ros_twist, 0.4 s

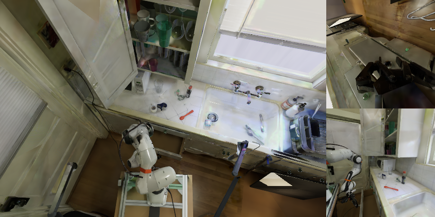R 268 -1 -292, 31 -72 -62, 21 69 -69, 58. Camera -95 -33 1493, 45 -1 -89, 0 -100 1

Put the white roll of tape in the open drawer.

twist: {linear: {x: 0.000, y: 0.000, z: 0.000}, angular: {x: 0.00, y: 0.00, z: 0.00}}
gripper: {position: 0.058}
